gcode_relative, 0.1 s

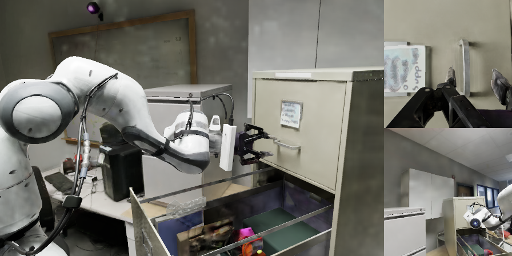R 620 -325 535, 61 -78 -11, -8 8 -99, 53. Camera -182 -556 795, 81 54 -23, 55 -84 -3

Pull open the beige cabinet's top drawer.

G91 G1 X-0.6 Y-1.7 Z0.5 A-0.2 B0.1 C0.1 S52.3
